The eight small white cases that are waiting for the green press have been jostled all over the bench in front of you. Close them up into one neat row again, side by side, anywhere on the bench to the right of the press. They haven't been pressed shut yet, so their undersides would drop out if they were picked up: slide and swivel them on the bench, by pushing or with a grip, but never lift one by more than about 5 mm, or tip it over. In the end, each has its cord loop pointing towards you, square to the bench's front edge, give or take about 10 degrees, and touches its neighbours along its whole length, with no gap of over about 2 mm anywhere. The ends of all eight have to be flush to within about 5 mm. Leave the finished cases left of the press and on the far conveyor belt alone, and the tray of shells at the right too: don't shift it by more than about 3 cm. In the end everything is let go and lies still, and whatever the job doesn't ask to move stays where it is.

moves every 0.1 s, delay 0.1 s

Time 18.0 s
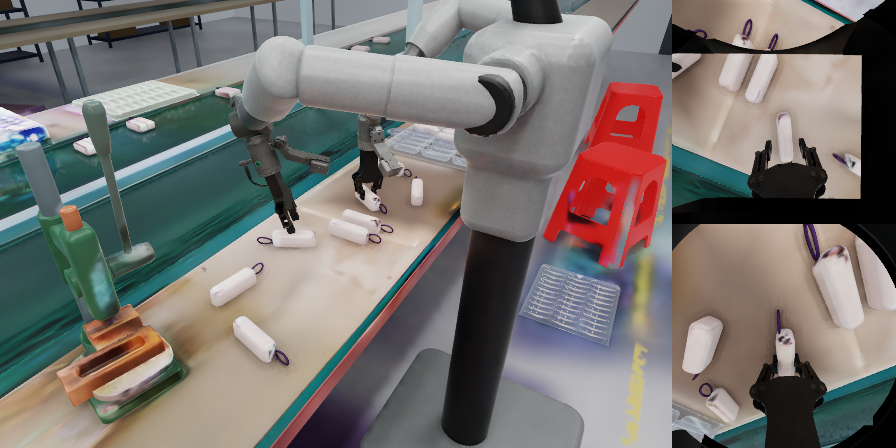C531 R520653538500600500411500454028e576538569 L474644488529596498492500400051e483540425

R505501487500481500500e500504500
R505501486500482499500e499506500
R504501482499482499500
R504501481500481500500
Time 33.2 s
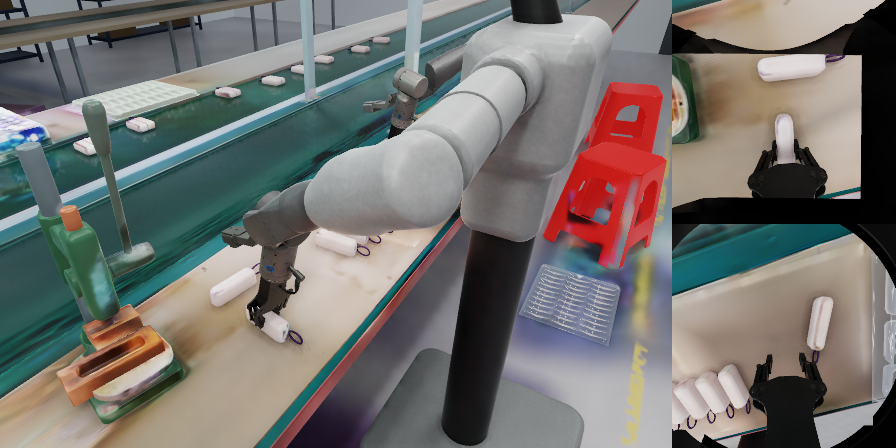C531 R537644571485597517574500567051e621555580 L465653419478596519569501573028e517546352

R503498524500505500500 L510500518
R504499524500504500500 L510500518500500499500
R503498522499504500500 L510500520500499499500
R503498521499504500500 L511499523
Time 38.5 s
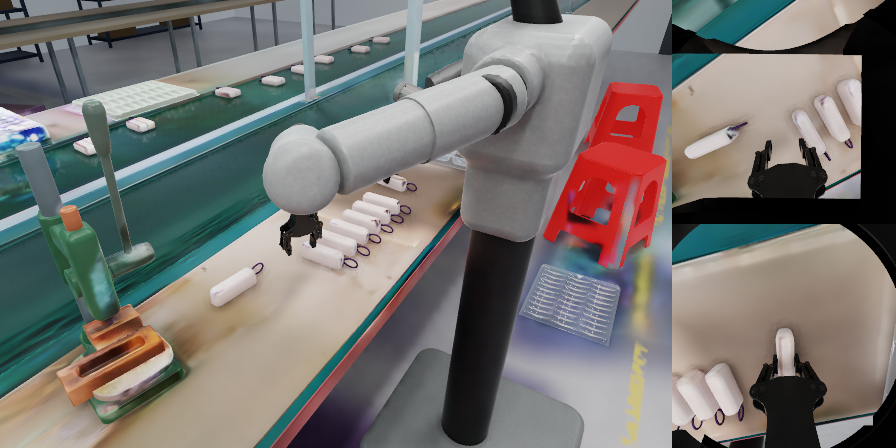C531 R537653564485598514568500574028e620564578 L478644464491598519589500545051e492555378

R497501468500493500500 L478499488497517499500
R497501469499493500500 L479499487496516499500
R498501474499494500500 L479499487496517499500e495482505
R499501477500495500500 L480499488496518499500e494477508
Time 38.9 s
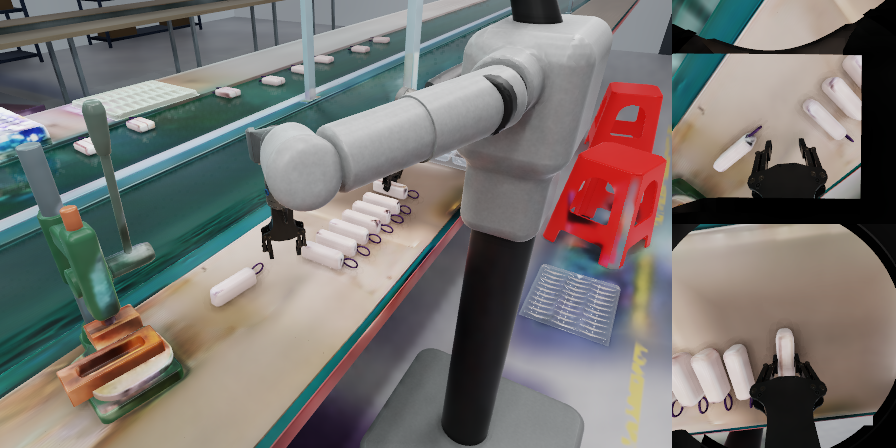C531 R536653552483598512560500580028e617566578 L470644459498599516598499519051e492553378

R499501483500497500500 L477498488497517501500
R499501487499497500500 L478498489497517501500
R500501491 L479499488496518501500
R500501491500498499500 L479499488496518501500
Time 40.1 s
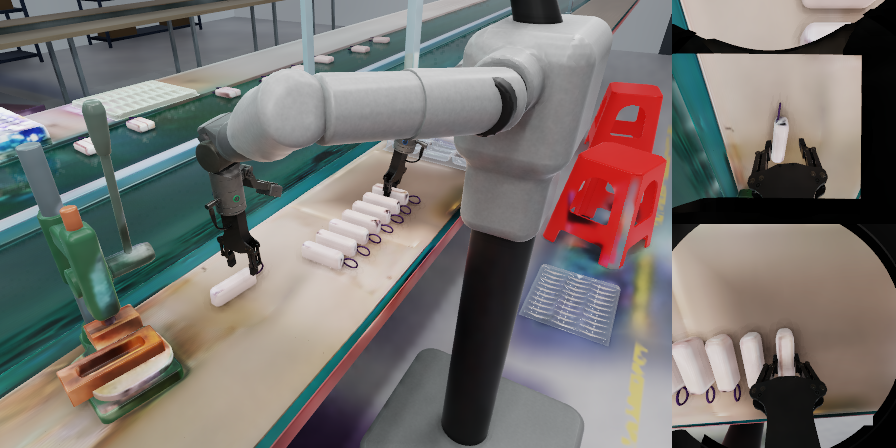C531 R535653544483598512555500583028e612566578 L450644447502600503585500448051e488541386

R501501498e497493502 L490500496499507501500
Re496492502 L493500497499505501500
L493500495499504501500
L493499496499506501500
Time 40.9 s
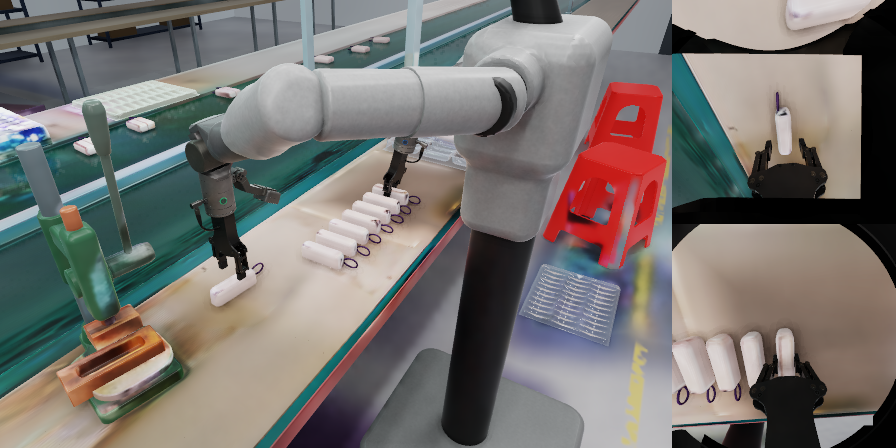C531 R535653544483598512555500583028e611564578 L445644445501600500576500435051e487540387

hold
hold
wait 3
L500512500
R502501498 L500523500
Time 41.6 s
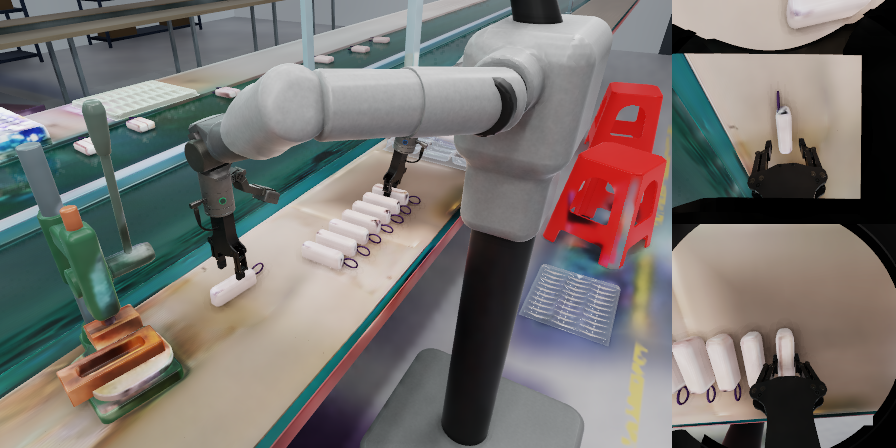C531 R535653544483598512555500583028e611564578 L445644444500600500576500435051e487540387

R502501498500499500514 L501525499499500499490
R501501499500499500512 L501522499499500499490
R500485501500500500508 L501512500500500499474
R499469502 L502504499500500499479e500506498
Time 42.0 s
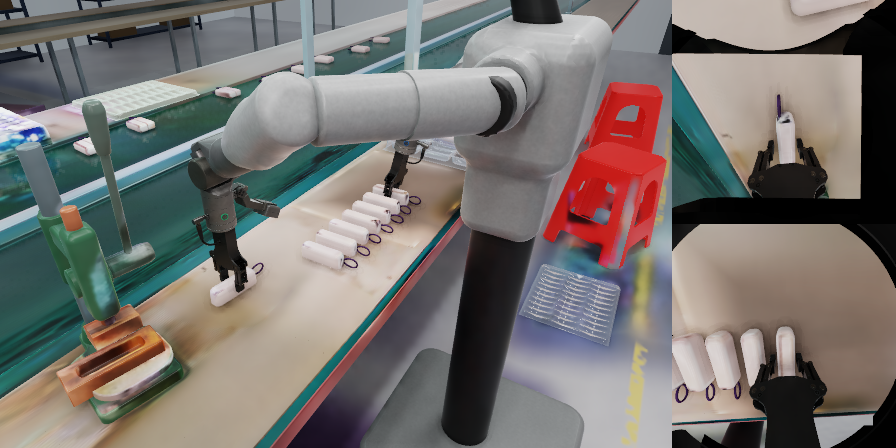C531 R536653542484598511555500584039e611564578 L444653444500600500576500435038e486543390

R495473504 L500501500500500500488e501505497
R496485504501496502500 L504501501500503500494
R499491503500492500500e502486503 L508500503500508500494
R499493504500486500510e503485503 L515500505500514499494
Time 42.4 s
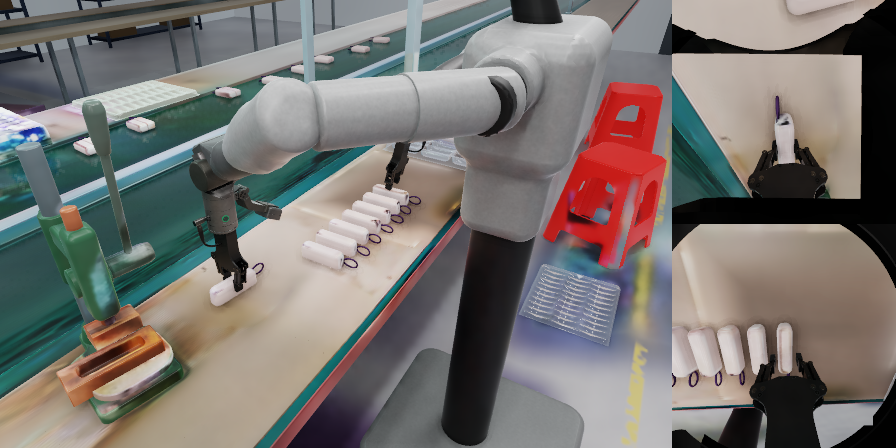C531 R536645543483598509551501586039e613560579 L445653445500600500573500432028e486544389

R500496507501482500510 L518500506500518499504
R501498508501482499507 L520500507500519499500
R501499507500482499500 L520500507500518500500
R501499507500482500500 L519500507500518500500
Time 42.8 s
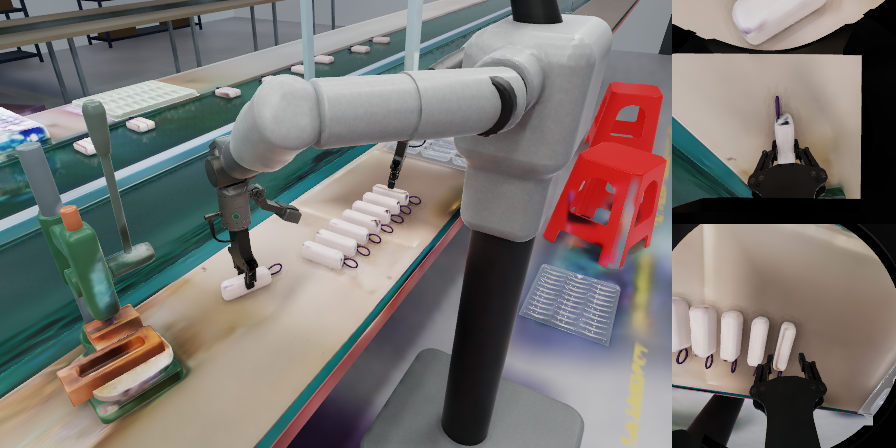C531 R537644543483598504526501596049e615556580 L452653447500600500554500416028e486543389

R502499507501483499500 L519500507500519499500
R502499506501483499500 L519500507500519499500e501505496
R501498506500482499500 L519500508500518500500e501506496
R501498507500482499500 L520501508500517499500
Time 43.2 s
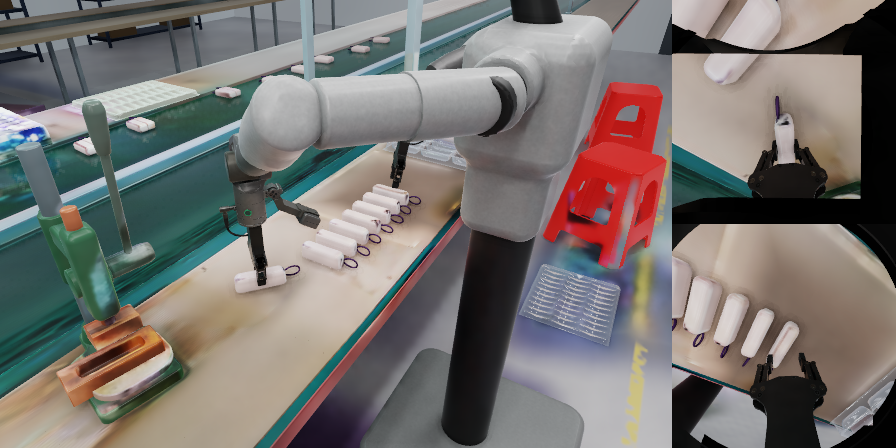C531 R538644545484599499499501600049e616555580 L459653450500600500528500404028e487543388

R500498507501482499500 L520500508500518499500
R501499506501482499500e497489501 L519500507500518500500
R501499505500482499500e495484502 L519500508500518500500
R501497507501482499500 L518500508500518499500
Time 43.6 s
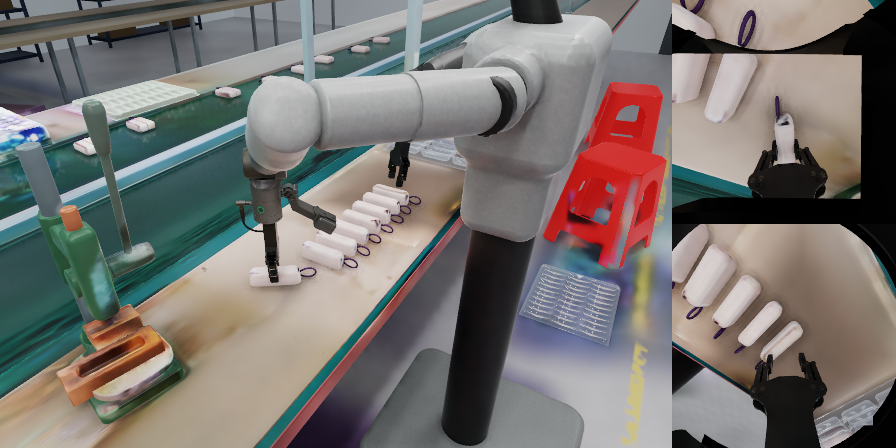C531 R539644546487599495471501596049e616553581 L466653453500600500502500400028e487543387

R501498507502482499500 L518500508500518499500
R501498506502482499500 L518500507500518500500e500505500
R501498505501481499500e488474500 L518500507500518500500e500506499
R501498506502482499500e488474500 L518501506500516499500
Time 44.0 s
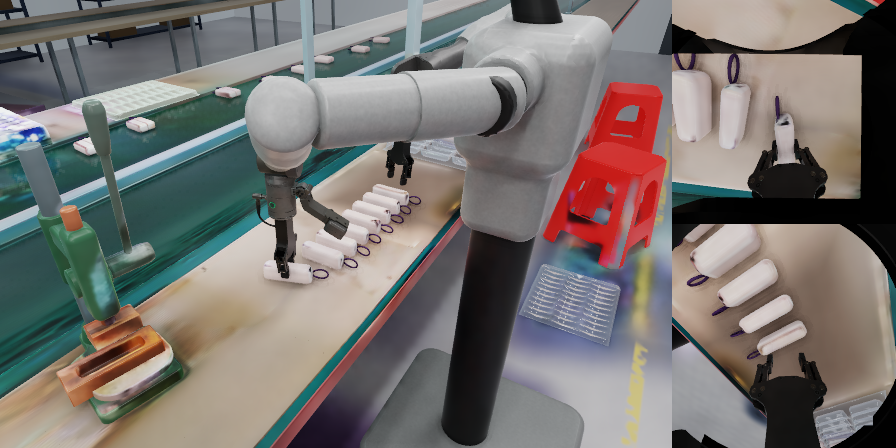C531 R540644547491599492445501584049e614547581 L473653456499600500475499403028e487543388

R500497509503485500500 L515500506500514499500
R499498506501489500500 L512500505500510499500
R500499505501490500500 L509500504500508500500
R500499504502490500500 L508500504500508500500
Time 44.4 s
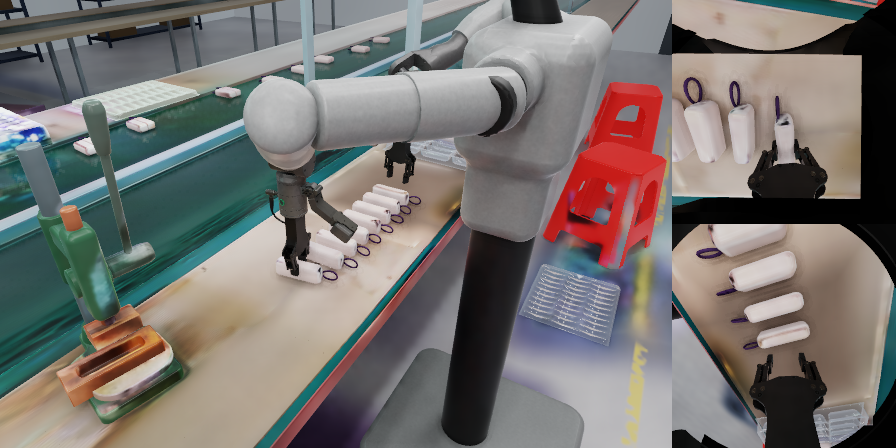C531 R541644549493599492430501572049e610540581 L478653457500600500460500408028e486544389

R500498503501490500500 L508500504500508500500
R499498503501491500500 L506500503500506500500
R499499505501492500500 L507500503500506500500
R500499504501491500500 L507500503500507500500
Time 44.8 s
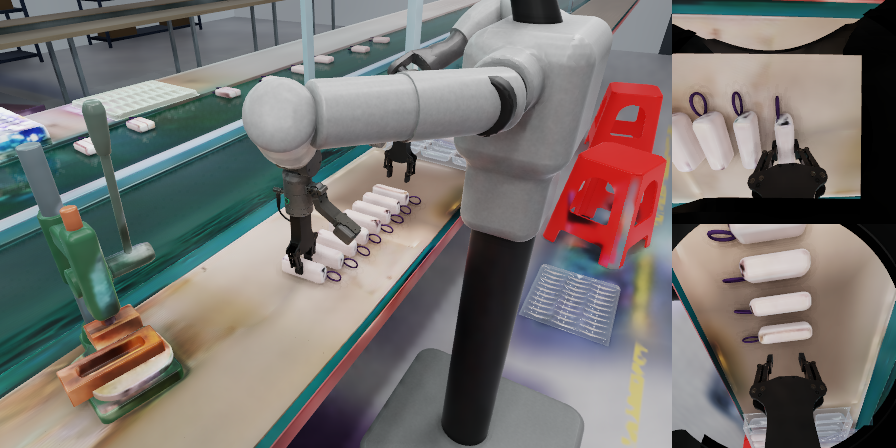C531 R542644550495600492420501560049e609537580 L481653459500600500450500413028e486544390

R499499503501495500500 L506501502500505499500
R498499502 L502500501
R499499501
hold
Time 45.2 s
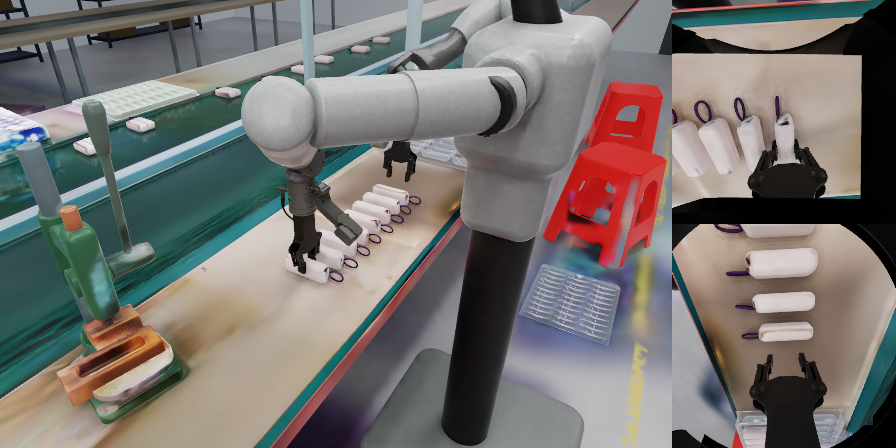C531 R542644550496600492416501555049e608536580 L483653459500600500445500416028e486544391

R499499501
R499499501
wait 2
R499511500 L500500500500500500514
R499522500 L500500500500500500512
R501526499 L500485500500500500508
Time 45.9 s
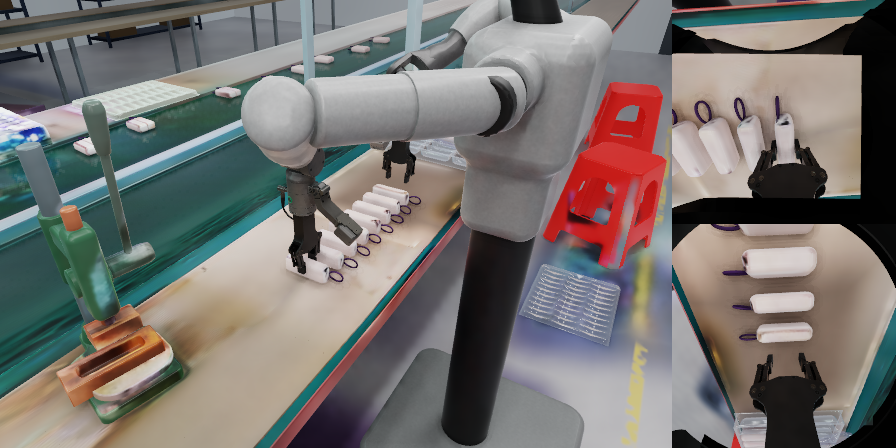C531 R541647551495600492416500555049e607537580 L483653459500600500445500416035e486543390

R501523499 L500470500
R501514499e499513501 L499476502
R499508496e500511500 L496485497
R497505494 L494487490
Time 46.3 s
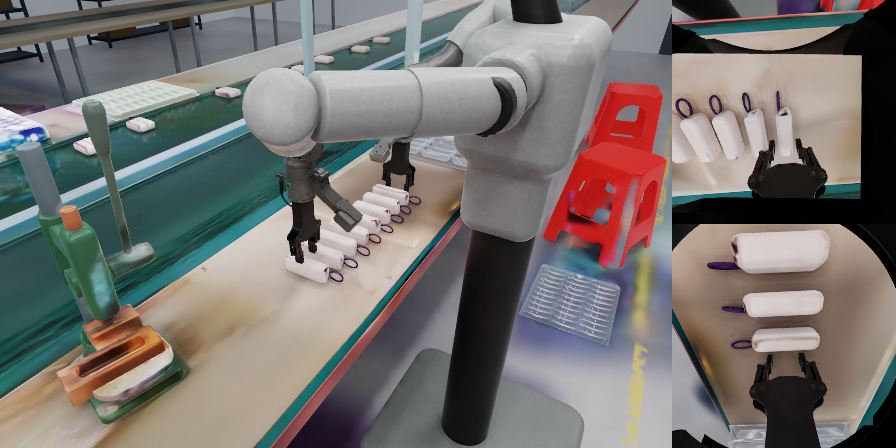C531 R541654551496600493416500554049e604541580 L482645459501600500445500417039e487540387

R493503489 L489480485500499501513
R490500486 L488475481500499501513
R491500489 L491481487501500500507
R489500486 L494489493
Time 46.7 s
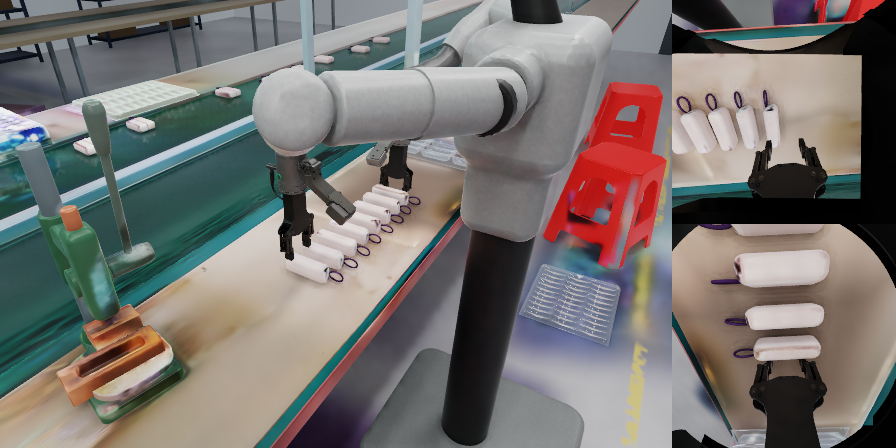C531 R539655546496600492416501555049e601544580 L478637453500600499445500416051e491539380

R486500480 L496492494
R483500475 L496493494
R484501476 L497494495
R484500476 L499496497
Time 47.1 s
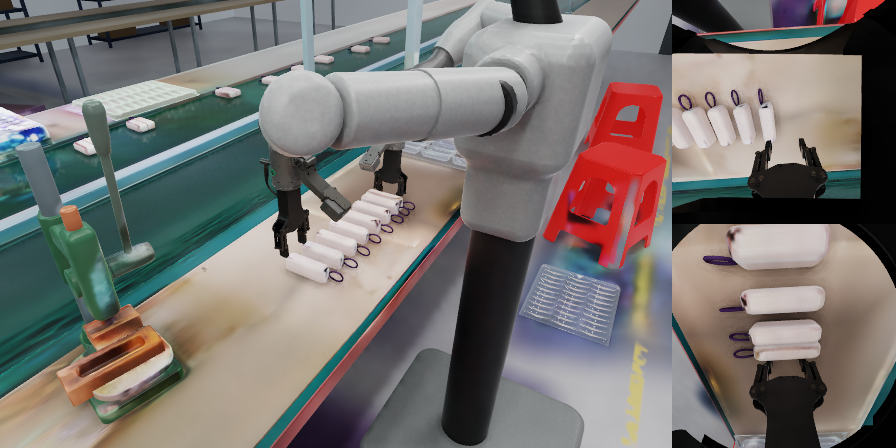C531 R534655539496600492416501555049e595546578 L477634451500600500445500416051e493538377

R484500475 L499497498
R483500475 L500498499
R483501475
R483501476
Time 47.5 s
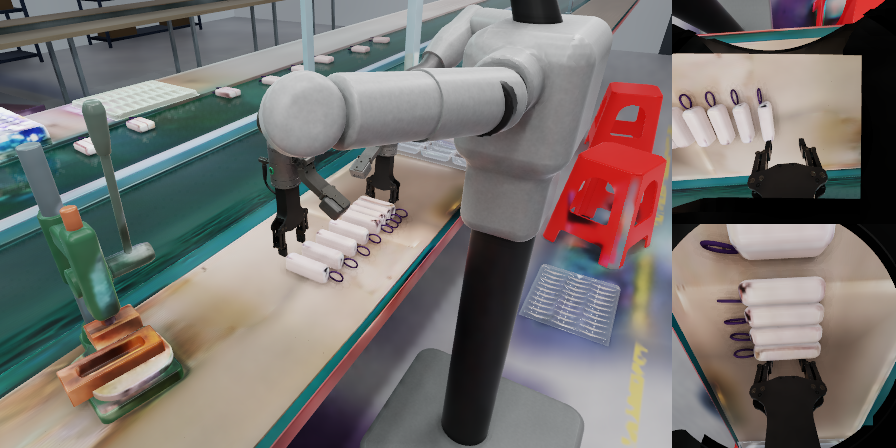C531 R528655529496600493416501555049e586549575 L476633450500600500445500416051e493538376

R484500475
R484500475
R483500475e476501486
R483500475500499501500e476499485
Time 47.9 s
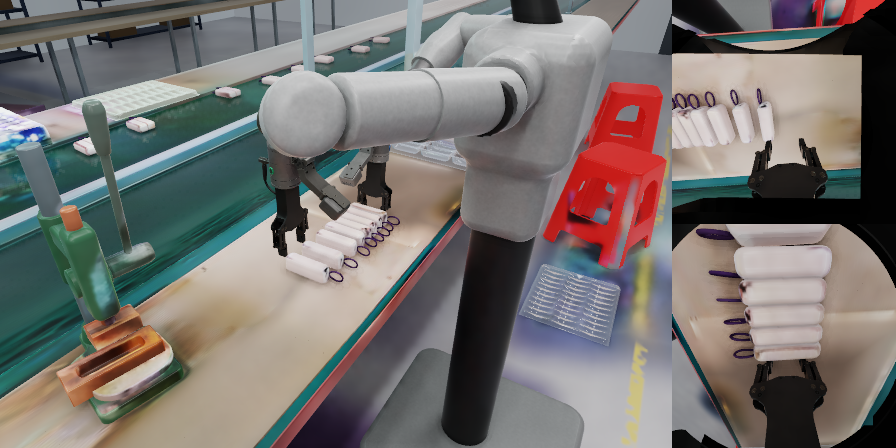C531 R521655519496600492416501555049e578552570 L476633450500600500445500416051e493538376

R483499478
R484500477
R483500475
R485500477e479498483
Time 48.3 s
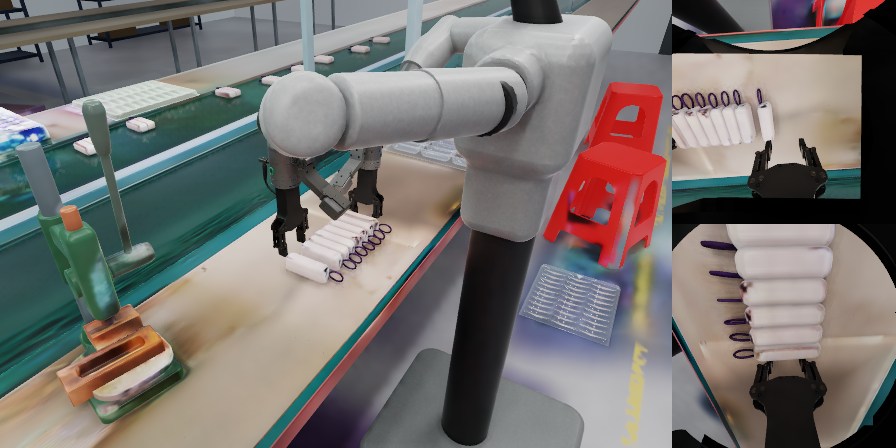C531 R515655510495600493416500554049e570553564 L476633450500600500445500416051e493538376

R487500479e480494483
R489499489
R493499493
R500494502
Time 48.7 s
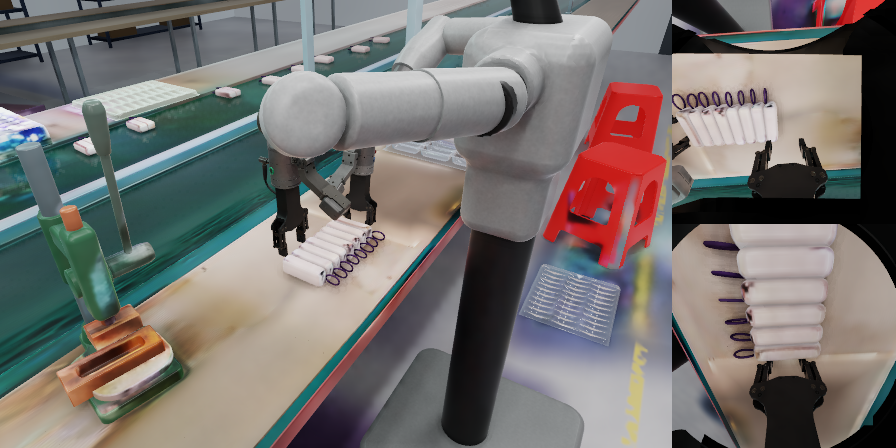C531 R511655503495600493416500554049e564552559 L476633450500600500445500416051e493538376

R506488509e503478506
R504480508497500502500e508473510
R499476507496499504500
R500473503494500504500
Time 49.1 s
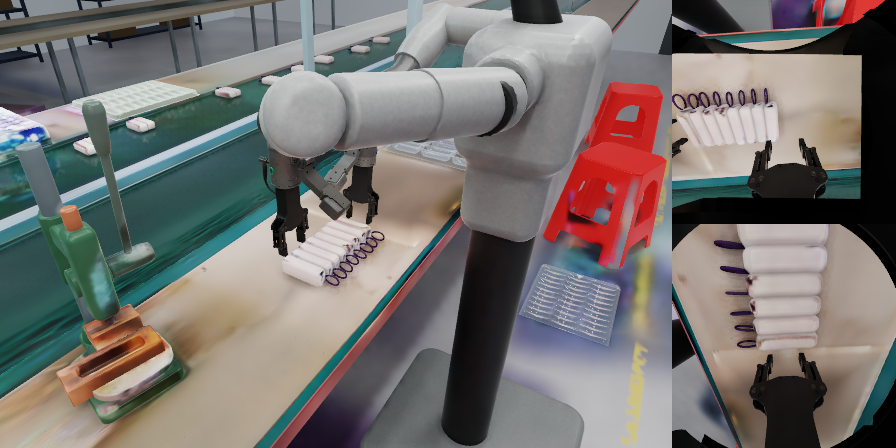C531 R512649505494599490416500554049e566546562 L476633450500600500445500416051e493538376

R500473502493500505500
R500476501494500505500
R500481501495500503500e512484507
R499485499496500503500e508485504
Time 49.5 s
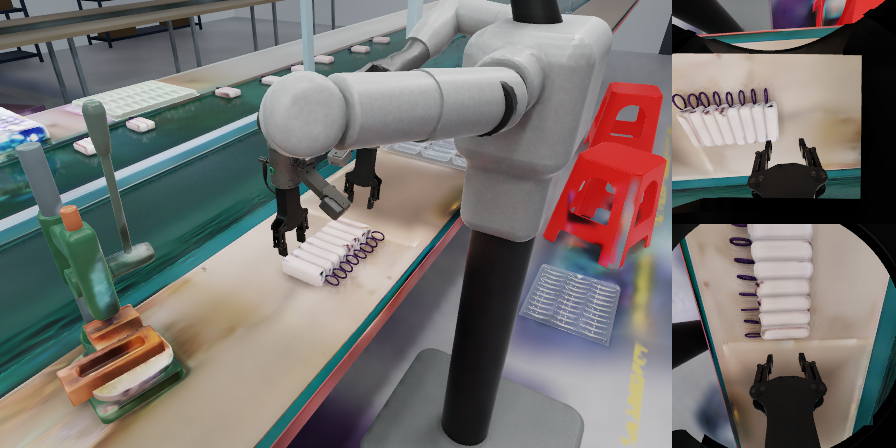C531 R513640506488597481416500554049e573540568 L476633450500600500445500416051e493538376

R499488502498500502500
R501491501498500501500
R500492501498500502500
R500492500498500502500
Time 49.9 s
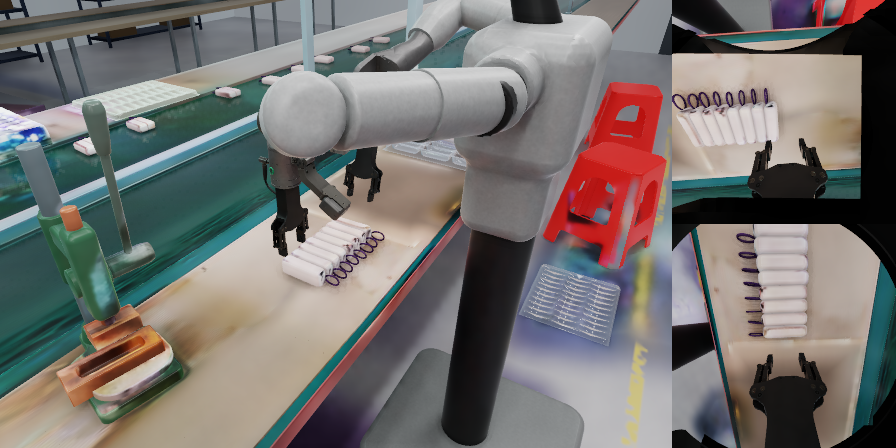C531 R513635506486596477416500554049e576536569 L476633450500600500445500416051e493538376

R500492500498500501500
R499491499497500501500
R498493499
R499496500
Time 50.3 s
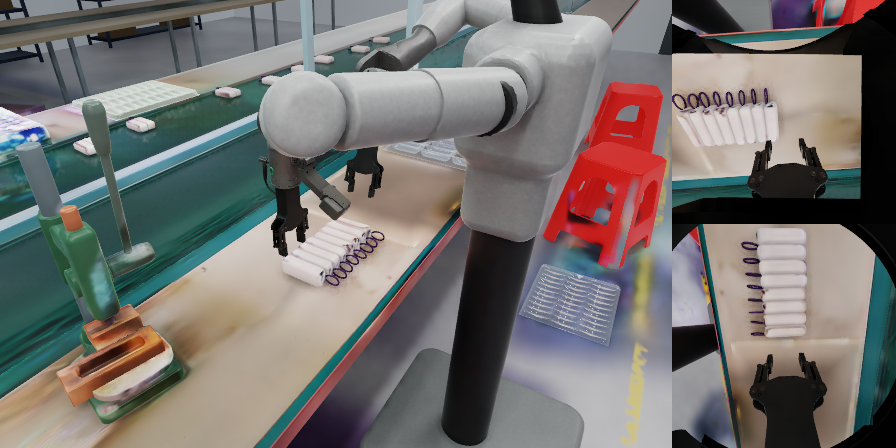C531 R513632507484595474416501554049e579535570 L476633450500600500445500416051e493538376

R499498499
hold
hold
hold
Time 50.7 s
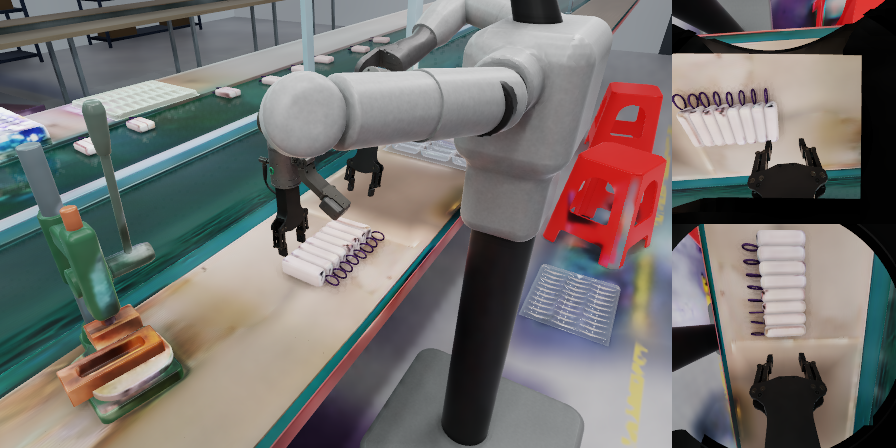C531 R513632507484595474416501554049e579535571 L476633450500600500445500416051e493538376

hold
hold
hold
hold
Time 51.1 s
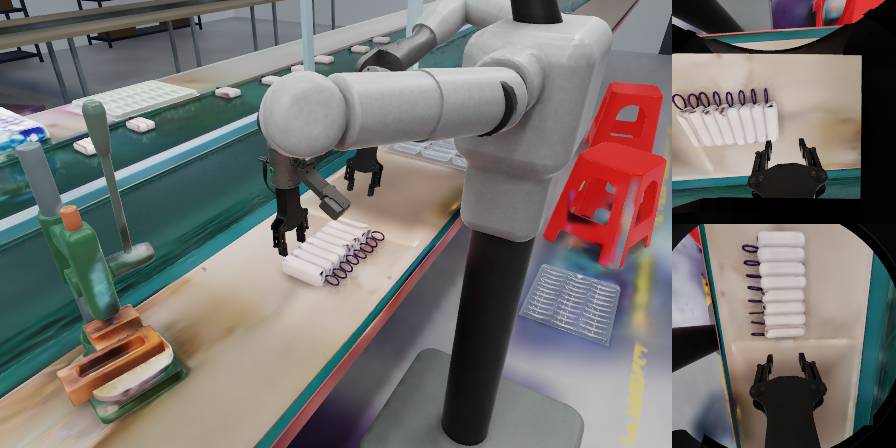C531 R513632506484595474416501554049e579535571 L476633450500600500445500416051e493538376

hold
hold
hold
hold
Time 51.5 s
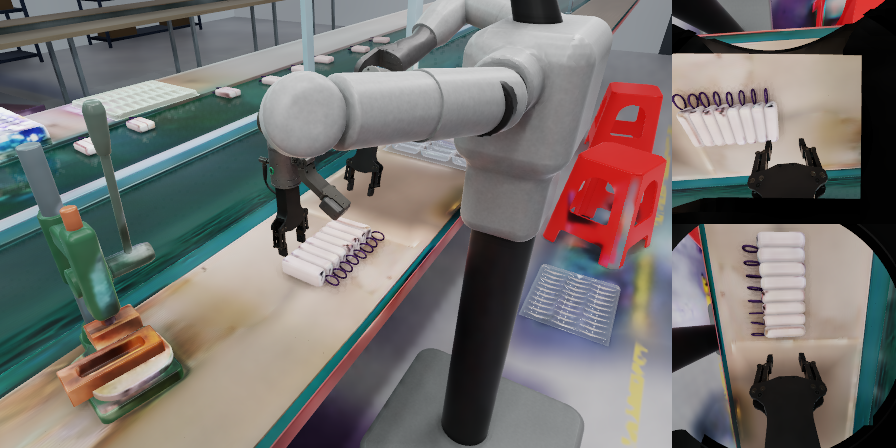C531 R512632506484595474416501554049e579535571 L476633450500600500445500416051e493538376

done
